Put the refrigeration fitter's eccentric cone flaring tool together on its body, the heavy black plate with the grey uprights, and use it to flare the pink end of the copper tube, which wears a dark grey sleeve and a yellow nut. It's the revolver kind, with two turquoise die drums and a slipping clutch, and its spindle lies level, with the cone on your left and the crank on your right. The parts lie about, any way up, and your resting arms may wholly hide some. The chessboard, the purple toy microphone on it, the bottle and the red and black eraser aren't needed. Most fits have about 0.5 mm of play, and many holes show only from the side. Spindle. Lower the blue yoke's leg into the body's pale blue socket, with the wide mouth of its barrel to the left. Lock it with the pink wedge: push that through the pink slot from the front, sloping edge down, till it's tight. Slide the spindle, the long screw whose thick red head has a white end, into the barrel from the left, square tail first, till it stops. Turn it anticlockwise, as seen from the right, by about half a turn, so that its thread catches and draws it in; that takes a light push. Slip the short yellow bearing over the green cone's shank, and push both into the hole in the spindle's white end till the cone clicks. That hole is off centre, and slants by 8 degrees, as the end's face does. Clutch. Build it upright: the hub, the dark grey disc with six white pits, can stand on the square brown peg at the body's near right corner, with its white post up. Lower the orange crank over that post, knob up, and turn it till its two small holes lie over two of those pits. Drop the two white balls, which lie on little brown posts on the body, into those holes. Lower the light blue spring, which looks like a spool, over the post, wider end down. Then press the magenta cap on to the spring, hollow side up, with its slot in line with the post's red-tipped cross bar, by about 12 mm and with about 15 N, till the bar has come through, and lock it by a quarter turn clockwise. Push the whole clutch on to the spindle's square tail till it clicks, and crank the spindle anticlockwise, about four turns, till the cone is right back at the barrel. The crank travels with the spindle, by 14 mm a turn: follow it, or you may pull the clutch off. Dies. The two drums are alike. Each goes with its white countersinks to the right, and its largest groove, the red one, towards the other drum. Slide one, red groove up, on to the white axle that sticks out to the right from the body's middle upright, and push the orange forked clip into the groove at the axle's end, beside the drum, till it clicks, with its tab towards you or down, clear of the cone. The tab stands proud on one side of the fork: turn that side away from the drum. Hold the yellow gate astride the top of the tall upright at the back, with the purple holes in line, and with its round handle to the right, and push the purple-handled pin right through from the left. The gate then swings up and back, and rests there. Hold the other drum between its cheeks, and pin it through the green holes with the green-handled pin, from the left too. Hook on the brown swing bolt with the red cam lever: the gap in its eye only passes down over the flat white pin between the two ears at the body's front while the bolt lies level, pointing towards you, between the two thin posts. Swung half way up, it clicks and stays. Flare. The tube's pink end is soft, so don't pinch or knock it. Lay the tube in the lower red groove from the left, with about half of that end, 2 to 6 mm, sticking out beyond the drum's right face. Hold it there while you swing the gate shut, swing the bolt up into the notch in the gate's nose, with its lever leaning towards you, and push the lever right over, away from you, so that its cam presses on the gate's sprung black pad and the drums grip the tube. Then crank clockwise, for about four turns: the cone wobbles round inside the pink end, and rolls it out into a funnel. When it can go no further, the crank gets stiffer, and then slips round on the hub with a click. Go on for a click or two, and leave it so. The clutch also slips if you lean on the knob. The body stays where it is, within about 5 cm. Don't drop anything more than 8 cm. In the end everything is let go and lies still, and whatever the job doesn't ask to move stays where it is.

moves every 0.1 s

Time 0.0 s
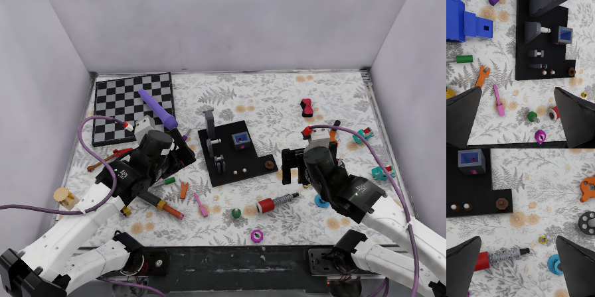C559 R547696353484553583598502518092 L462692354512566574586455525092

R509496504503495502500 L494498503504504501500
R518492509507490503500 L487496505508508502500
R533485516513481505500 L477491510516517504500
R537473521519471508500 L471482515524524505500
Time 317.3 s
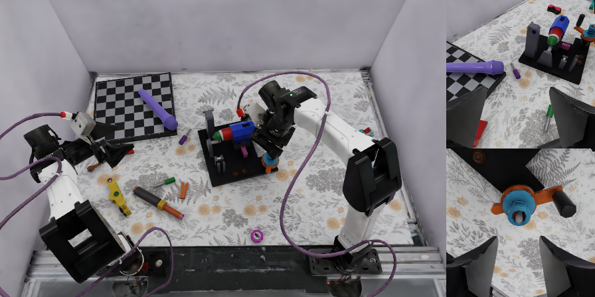C559 R533709371478597514550499586050 L425682369575509566566499425080

R512496500505501508500 L506502498
R526488499510502516511 L512504494500505503500
R537477500516503522511 L515506492500506505500
R541468502522503528515 L531513483500513510495
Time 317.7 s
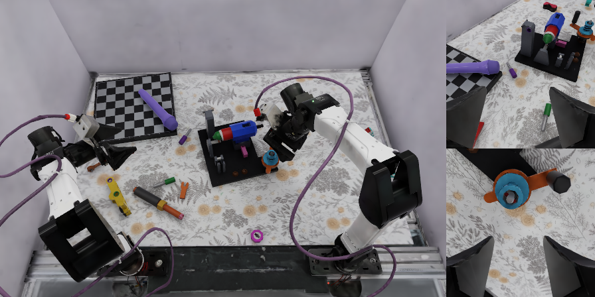C559 R543707369467592522555500583061 L428683367577511563563501422080

R540465505525501531508 L543520476500517514495
R536468505525499531513 L554528468500522519493
R534471505524497531508 L558532463500524521500
R530472504524496531510 L559534459500524523494
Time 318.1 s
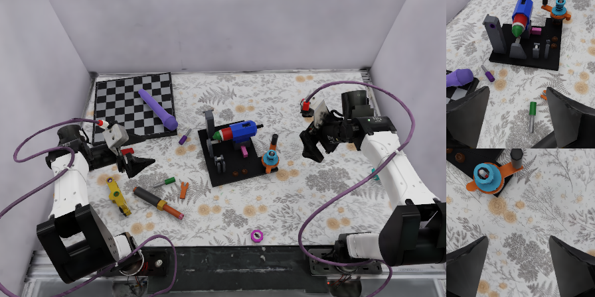C559 R559698369446571545563498578075 L445689359587522543542510410072

R528472502524495530506 L558537457500524524500
R527470500524494530500 L555538459500523524493
R526469498524493529500 L551538465500521524495
R525469497524493529500 L548538470499519524493
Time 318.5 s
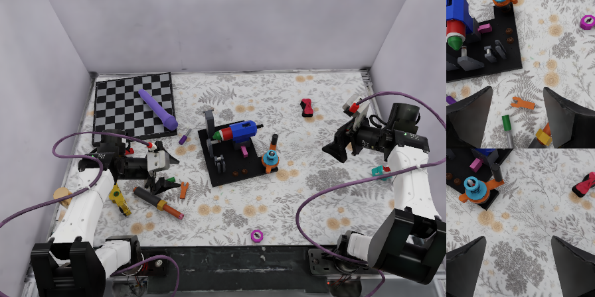C559 R573690370433544560567499575080 L466699344590541514508518402064

R524470495524493529500 L546537474500517524500
R518475495520493526500 L546535477501516523495
R513480495517493523500 L547536478502515523500
R503487495511493516500 L549537479502515523500
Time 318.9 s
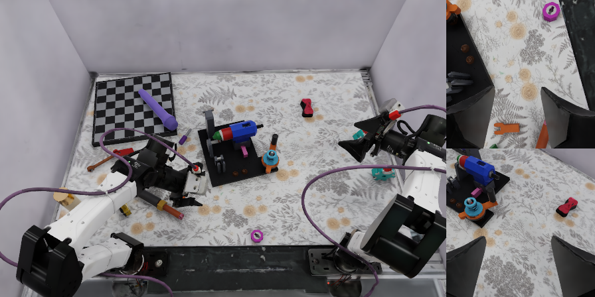C559 R582684370427517566567499574080 L483708331580560490476516404059

R496492495507494511500 L550537480502515524500
R494496496503495507500 L553531483505515522500
R495500497501496505500 L557524487507516520500
R495502496499497505500 L559521486508517518500
